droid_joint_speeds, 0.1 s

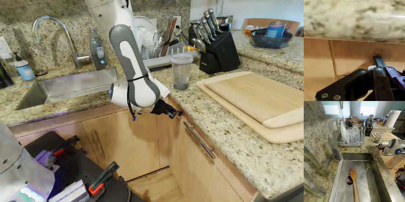R joints -11 37 -1 -127 -149 138 -14, 576 -187 65, 66 -50 -56, -57 -82 7, 0. Camera 44 -436 522, 66 51 -55, 57 -82 -7

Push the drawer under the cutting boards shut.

[-0.01, 0.00, 0.00, 0.01, -0.01, 0.01, 0.01, 1.00]
